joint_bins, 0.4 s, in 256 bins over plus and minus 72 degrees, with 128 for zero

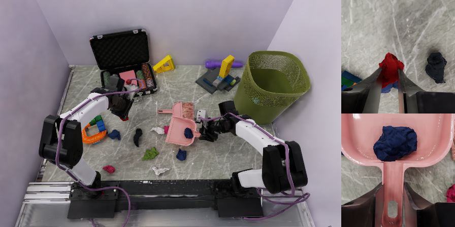R joints 13 76 38 -29 -41 -55, 233 -160 76, 16 71 -69, 97 -23 -1, 26. L joints -16 94 65 -37 5 13, 334 202 93, 37 -19 -91, -49 -87 -1, 22. Camera -180 9 947, 52 -3 -85, -2 -100 3

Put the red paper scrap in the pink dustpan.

128 128 128 128 128 128 0 115 121 118 141 128 124 0
